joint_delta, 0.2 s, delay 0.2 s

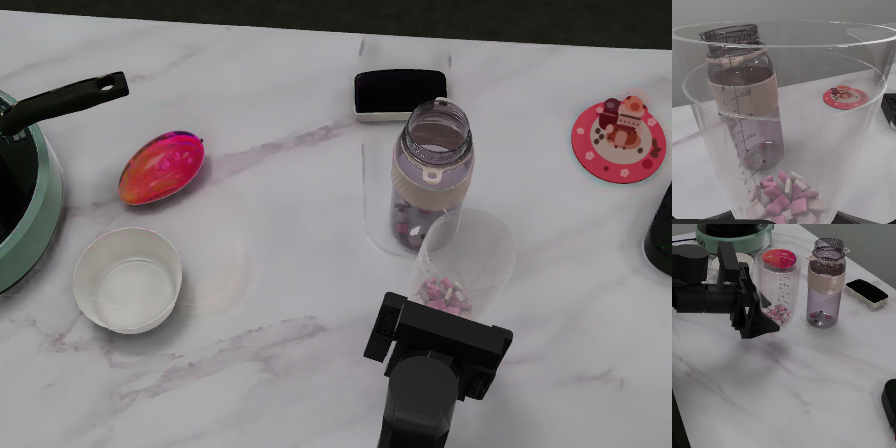R joints -30 82 15 53 2 7, 310 -183 75, 82 -52 -23, -56 -82 -11, 71. Camera -59 40 1066, 45 -14 -88, -30 -95 0

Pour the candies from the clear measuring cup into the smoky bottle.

R628400582339651738496
